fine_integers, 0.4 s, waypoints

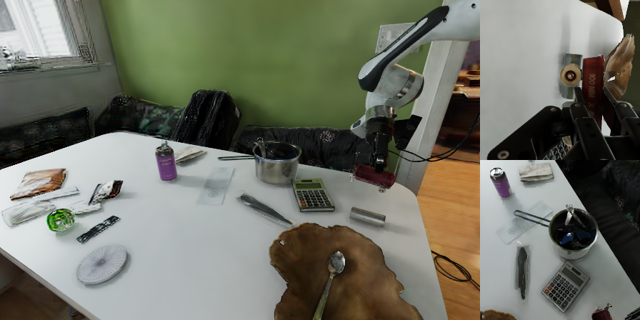R 459 -115 101, -42 73 -54, -25 48 84, 23. Camera 238 568 441, 71 -56 -43, -63 -78 -4
45876,-11500,10064,6283,-24774,-13362,2279

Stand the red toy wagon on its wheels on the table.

44085,-11833,6831,4363,-24152,-14711,27
